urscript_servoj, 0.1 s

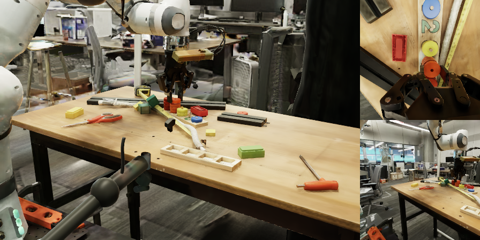R joints -6 36 9 -84 -5 119 -66, 711 14 61, -1 0 -100, -94 35 1, 36. Camera -446 -809 437, 78 54 -30, 57 -82 0
servoj([-0.1016, 0.6326, 0.1522, -1.4640, -0.0830, 2.0738, -1.1508])
rq_move(143)

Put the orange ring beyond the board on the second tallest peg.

servoj([-0.1032, 0.6324, 0.1521, -1.4804, -0.0837, 2.1015, -1.1508])
rq_move(217)
